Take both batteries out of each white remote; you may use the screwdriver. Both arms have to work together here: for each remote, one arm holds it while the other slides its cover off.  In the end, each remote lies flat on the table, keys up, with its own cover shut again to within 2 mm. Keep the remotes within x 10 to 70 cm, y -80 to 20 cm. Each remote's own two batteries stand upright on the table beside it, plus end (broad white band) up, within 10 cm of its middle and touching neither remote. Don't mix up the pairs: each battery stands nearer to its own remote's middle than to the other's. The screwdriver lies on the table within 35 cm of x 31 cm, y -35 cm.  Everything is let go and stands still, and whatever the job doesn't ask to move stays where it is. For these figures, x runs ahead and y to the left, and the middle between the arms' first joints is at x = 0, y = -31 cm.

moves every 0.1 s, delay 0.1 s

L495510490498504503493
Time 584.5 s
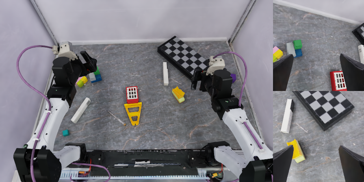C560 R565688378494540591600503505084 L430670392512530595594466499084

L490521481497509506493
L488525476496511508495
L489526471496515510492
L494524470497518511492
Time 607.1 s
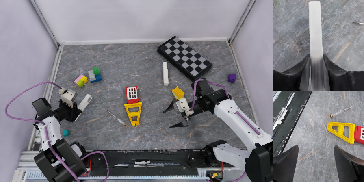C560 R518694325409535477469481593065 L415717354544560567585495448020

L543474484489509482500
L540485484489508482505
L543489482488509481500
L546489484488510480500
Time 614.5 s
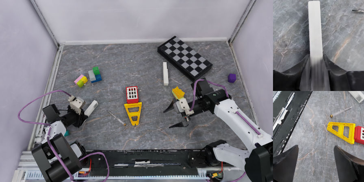C560 R518694325409535477469481593065 L419731352547559565581500442020

L498499502500499501495
L498499502500499501495
L498499501500499501505
L498499502
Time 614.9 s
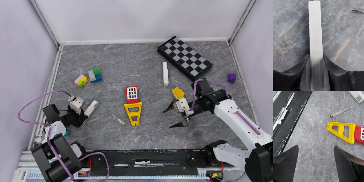C560 R518694325409535477469481593065 L419731352547560565581500442020

L498499501
hold
hold
hold
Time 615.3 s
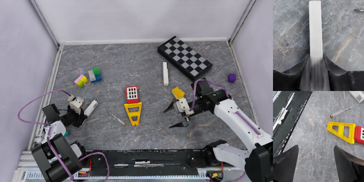C560 R518694325409535477469481593065 L418731352546560565582500443020

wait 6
L505485499500501498500
L510471498499502497500
L513458496498502495500
L514469494496502494500
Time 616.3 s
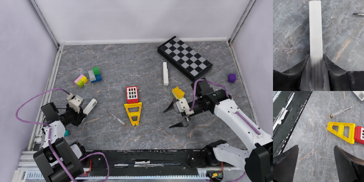C560 R518694325409535477469481593065 L418725354545559567582503442020

L522477486491503490500
L530481482488505487500
L533476482488506487500
L539474482488507485500
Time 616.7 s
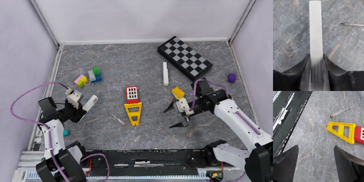C560 R518694325409535477469481593065 L422715353549559564580498440020

L545480480485509481500
L538491481486507482500
L540495480484508481500
L544496481484508480500
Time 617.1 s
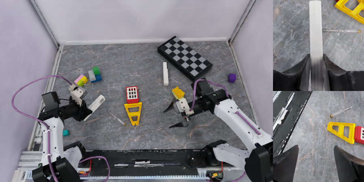C560 R518694325409535477469481593065 L432709349559560554575484436020

L539496485487508483500
L541494485487509481500
L542495484485509481500
L549494482482511479500
